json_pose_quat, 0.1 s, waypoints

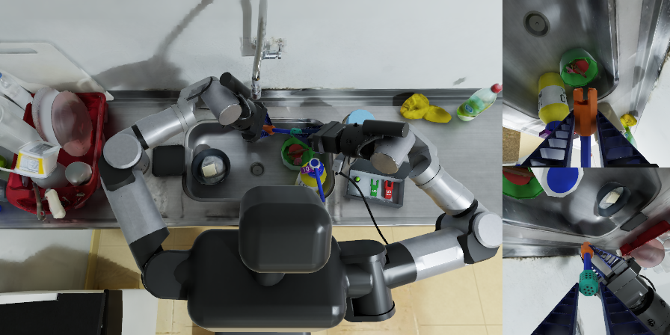R 396 -114 341, 37 66 -65, -65 68 32, 29. L 448 -28 261, 13 -46 -88, 93 -26 27, 28. Camera -18 29 1218, 33 0 -94, -1 -100 0
{"right": {"position": [0.396, -0.114, 0.341], "rotation": [0.304, -0.278, 0.866, 0.285], "gripper": 0.029}, "left": {"position": [0.448, -0.028, 0.261], "rotation": [0.232, 0.788, 0.564, -0.081], "gripper": 0.028}}

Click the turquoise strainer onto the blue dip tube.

{"right": {"position": [0.392, -0.125, 0.353], "rotation": [0.312, -0.277, 0.866, 0.276], "gripper": 0.028}, "left": {"rotation": [0.231, 0.790, 0.563, -0.079], "gripper": 0.000}}
